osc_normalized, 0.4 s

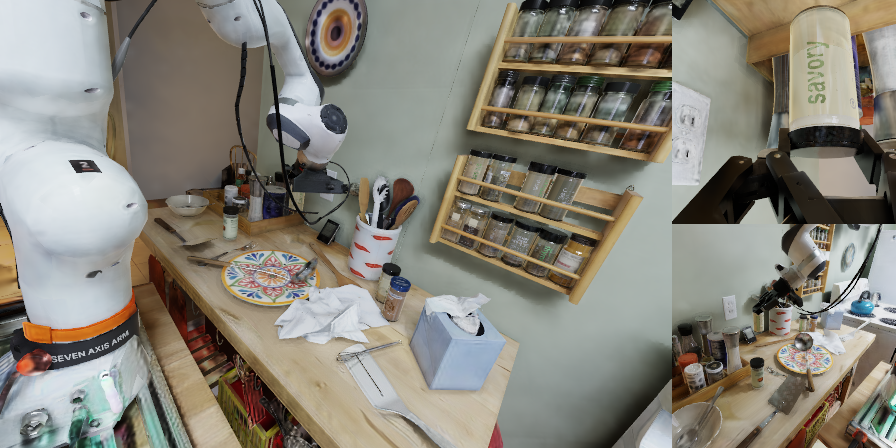R 553 253 228, 33 69 -64, -91 41 -3, 50. Camera -8 -447 465, 69 62 -37, 71 -68 18

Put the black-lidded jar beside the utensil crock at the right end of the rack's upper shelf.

[-0.017, -0.567, 0.319, 0.028, -0.045, -0.113, 0.77]
